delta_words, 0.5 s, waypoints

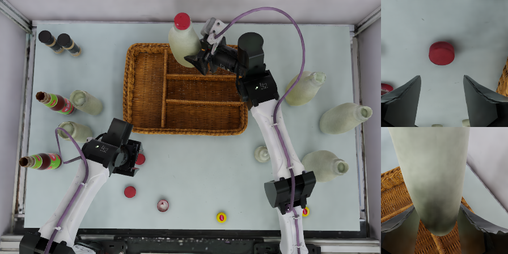R 4 807 301, -86 25 45, 48 6 87, 44. L -172 954 0, 1 100 -1, 21 1 98, 54. Camera 1008, 0 99 11, 100 0 0

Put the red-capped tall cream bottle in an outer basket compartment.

R left 1 away 1 tipaway 2 cw 1 tipleft 1 close 13 L left 2 down 3 away 1 tipaway 0 open 1
